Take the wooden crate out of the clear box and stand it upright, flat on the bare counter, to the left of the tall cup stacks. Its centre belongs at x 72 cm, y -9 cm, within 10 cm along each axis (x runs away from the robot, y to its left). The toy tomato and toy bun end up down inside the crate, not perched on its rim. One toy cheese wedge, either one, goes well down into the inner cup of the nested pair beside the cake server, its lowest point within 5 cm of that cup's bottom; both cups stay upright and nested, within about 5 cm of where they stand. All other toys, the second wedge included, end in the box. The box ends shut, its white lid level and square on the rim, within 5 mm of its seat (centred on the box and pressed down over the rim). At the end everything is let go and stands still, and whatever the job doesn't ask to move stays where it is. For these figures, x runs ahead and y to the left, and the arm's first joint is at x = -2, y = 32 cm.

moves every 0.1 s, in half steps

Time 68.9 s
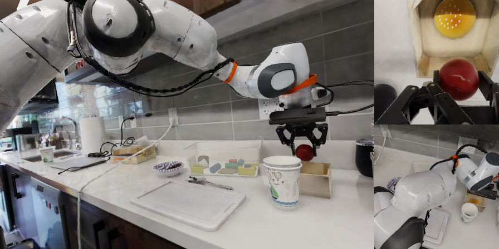C503 R591543403522595522424503565054e465459351

R504498506
R500496504
R496496502
R496498500
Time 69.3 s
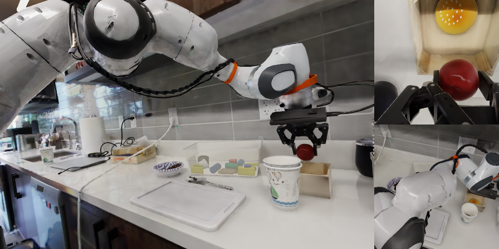C503 R592543404523595522424503565054e465460352

R496500498
R496500498
R496500498
R496500498
R496500498
R496500498
R496500498
R496522498
R494546498
R496562498
R498566500
R500560500
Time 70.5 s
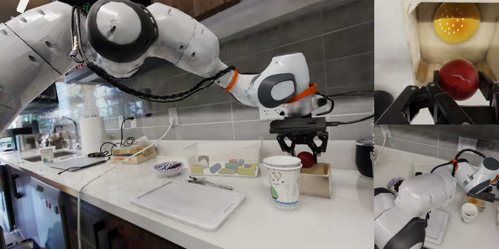C503 R591551404523595521424504565054e466461352

R502542502
R502532502
R502524504
R502522504502498500490
